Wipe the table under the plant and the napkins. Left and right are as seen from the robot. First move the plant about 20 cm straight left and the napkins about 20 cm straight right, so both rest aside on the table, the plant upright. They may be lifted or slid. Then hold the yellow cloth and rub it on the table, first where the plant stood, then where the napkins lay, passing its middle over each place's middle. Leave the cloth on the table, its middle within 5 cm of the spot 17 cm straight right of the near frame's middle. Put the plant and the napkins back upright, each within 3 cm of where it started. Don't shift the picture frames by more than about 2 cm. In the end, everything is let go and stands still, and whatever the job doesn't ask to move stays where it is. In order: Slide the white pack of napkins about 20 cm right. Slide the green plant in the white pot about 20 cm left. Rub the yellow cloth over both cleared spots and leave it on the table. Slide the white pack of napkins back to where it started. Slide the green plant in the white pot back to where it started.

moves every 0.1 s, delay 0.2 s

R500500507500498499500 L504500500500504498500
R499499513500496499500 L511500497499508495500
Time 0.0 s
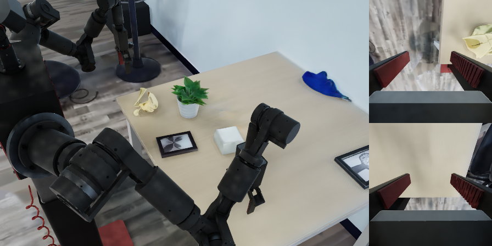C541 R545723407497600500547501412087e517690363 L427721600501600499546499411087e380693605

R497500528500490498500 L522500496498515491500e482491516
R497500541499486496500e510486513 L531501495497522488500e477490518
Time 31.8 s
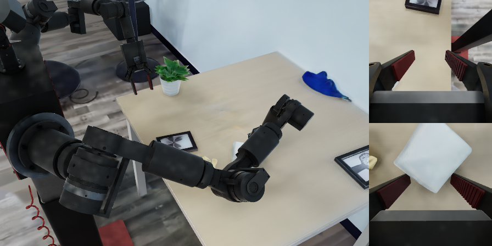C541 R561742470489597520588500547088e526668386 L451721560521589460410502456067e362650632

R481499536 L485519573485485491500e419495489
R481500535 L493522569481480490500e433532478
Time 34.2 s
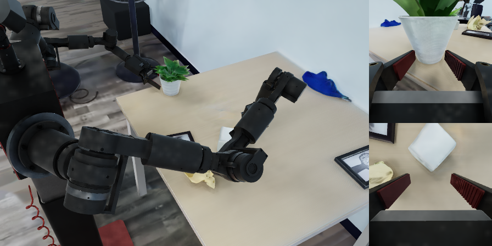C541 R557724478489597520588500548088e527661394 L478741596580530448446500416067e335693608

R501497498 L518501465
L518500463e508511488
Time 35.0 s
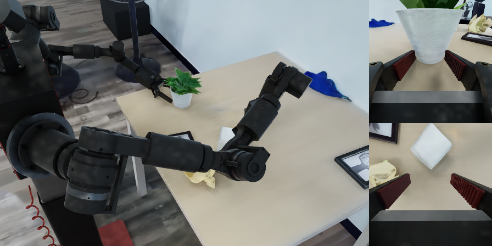C541 R558720476489597520588500548088e528659393 L493742569580531449446499416067e342699602

L517500466e514509490
L512500475e511508490
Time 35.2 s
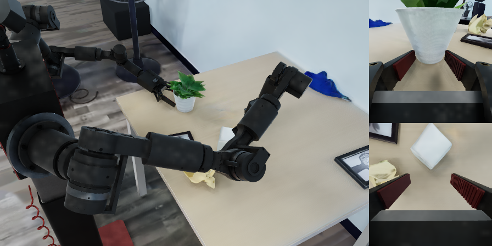C541 R558720476489597520588500548088e528659393 L497742560580531449446499416067e345700600

L508498483
L504499492
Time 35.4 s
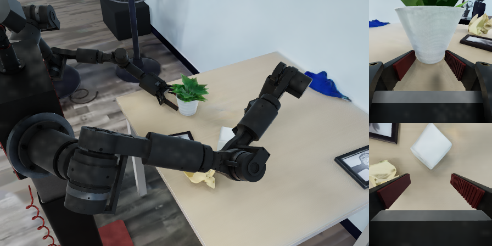C541 R558720476489597520588500548088e528659393 L499742556580531448446499416067e347701599

L502500497
hold
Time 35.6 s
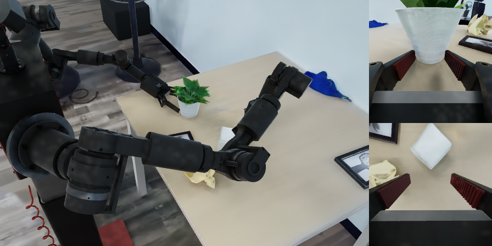C541 R558720476489597520588500548088e528659393 L501742553580531448446499416067e348702598

hold
hold
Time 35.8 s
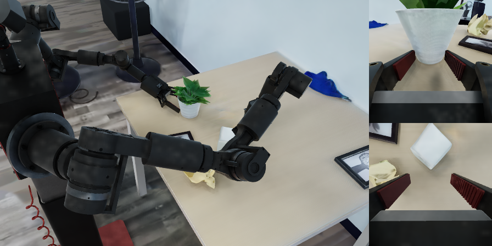C541 R558720476489597520588500548088e528659393 L501742553580531448446500416067e348702598

L496499504
L492498509
L482496520
L474495528
